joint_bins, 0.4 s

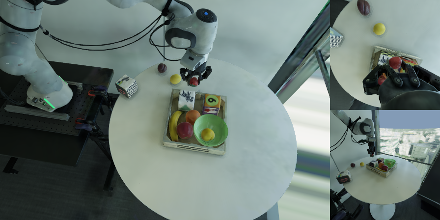R joints 27 35 -20 -95 15 127 78, 674 126 148, 1 2 -100, 97 26 1, 46. Camera 638 -479 874, -8 51 -86, 99 17 1

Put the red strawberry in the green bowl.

108 143 130 151 131 120 104 16
